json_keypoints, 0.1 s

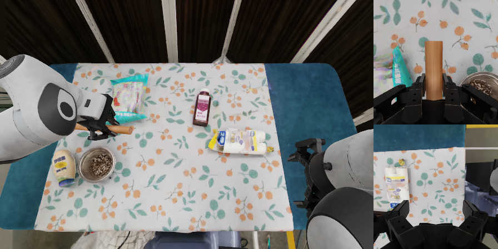R 329 -244 303, -2 0 -100, -100 -1 2, 85. L 481 258 127, -1 -27 -96, -99 11 -2, 25. Camera 277 -1 739, 36 2 -93, 7 -100 1
{"right": {"points": [331.1, -244.0, 423.0, 381.6, -243.7, 302.2, 276.7, -244.7, 303.9]}, "left": {"points": [482.2, 290.4, 242.2, 458.3, 260.5, 126.2, 502.9, 255.7, 126.9]}}

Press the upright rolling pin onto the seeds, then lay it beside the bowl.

{"left": {"points": [479.7, 265.3, 212.2, 468.8, 251.9, 93.1, 488.8, 250.8, 93.1]}}
